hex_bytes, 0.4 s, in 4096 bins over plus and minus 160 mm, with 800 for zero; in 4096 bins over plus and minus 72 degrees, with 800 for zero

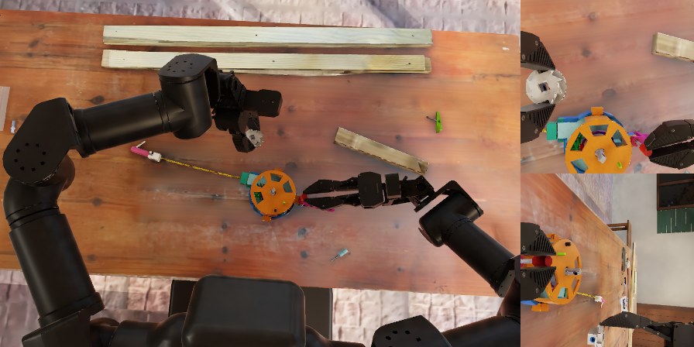R 120 1033 181, -97 25 -5, -5 0 100, 13. L -21 997 322, 24 97 -6, -24 0 -97, 42. Camera 1122, 0 97 23, 100 0 0

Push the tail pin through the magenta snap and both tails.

7D37E4817800800800FFF800800800800800800FFF
